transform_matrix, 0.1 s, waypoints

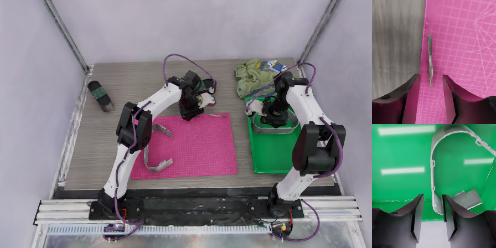R 320 -333 113, 6 13 -99, 100 -4 5, 30. L 412 19 33, 9 -31 -94, -98 -18 -4, 33. Camera -164 7 962, 49 2 -87, 0 -100 -3
right matrix: 0.030 0.998 0.055 0.320 0.991 -0.037 0.131 -0.333 0.133 0.051 -0.990 0.113; gripper: 0.030
left matrix: 0.161 -0.982 0.095 0.412 -0.932 -0.183 -0.314 0.019 0.326 -0.038 -0.945 0.033; gripper: 0.033

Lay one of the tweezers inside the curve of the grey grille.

right matrix: 0.037 0.998 0.051 0.320 0.990 -0.044 0.131 -0.333 0.133 0.046 -0.990 0.113; gripper: 0.029
left matrix: 0.167 -0.981 0.096 0.416 -0.931 -0.189 -0.311 0.019 0.324 -0.038 -0.945 0.025; gripper: 0.025
